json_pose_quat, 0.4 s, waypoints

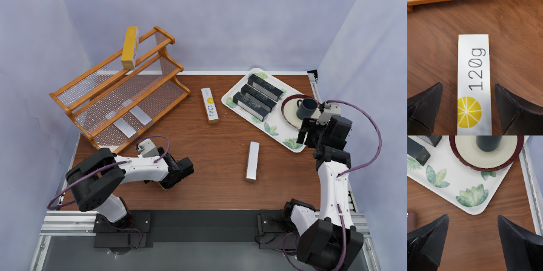R 286 -382 180, 81 -13 -57, -16 -99 0, 67. L 212 222 52, 64 57 -52, 65 -76 -4, 69. Camera -168 16 966, 49 -1 -87, 0 -100 1
{"right": {"position": [0.286, -0.382, 0.180], "rotation": [0.036, 0.883, -0.072, 0.462], "gripper": 0.067}, "left": {"position": [0.212, 0.222, 0.052], "rotation": [0.183, -0.821, -0.291, -0.455], "gripper": 0.069}}

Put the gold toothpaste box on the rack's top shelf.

{"right": {"gripper": 0.068}, "left": {"position": [0.219, 0.217, 0.028], "rotation": [0.170, -0.821, -0.300, -0.454], "gripper": 0.070}}
